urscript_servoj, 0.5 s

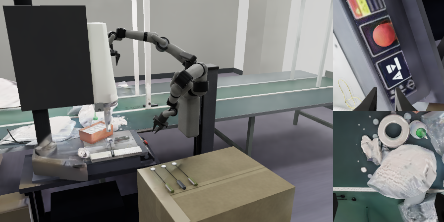R joints -130 24 -133 -36 67 -12 -99, 491 -281 485, 0 0 -100, 100 0 0, 89. L joints -91 39 -121 -138 23 52 13, 293 47 95, 47 -21 -85, -75 41 -52, 17. Torso joints 546. Base. Camera 846 1687 867, -34 -88 -34, -93 36 0
servoj([-2.2748, 0.4183, -2.3257, -0.6219, 1.1725, -0.2140, -1.7344]) # right
rq_move(2) # right
servoj([-1.5910, 0.6797, -2.1129, -2.4130, 0.4017, 0.9129, 0.2187]) # left
rq_move(208) # left
set_torso([0.546])
set_base([0.000, 0.000, 0.0000])

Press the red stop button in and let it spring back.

servoj([-1.3276, 0.5746, -2.1272, -2.3257, 0.1094, 1.0576, 0.2846]) # left
rq_move(255) # left
set_base([0.000, 0.000, 0.0003])
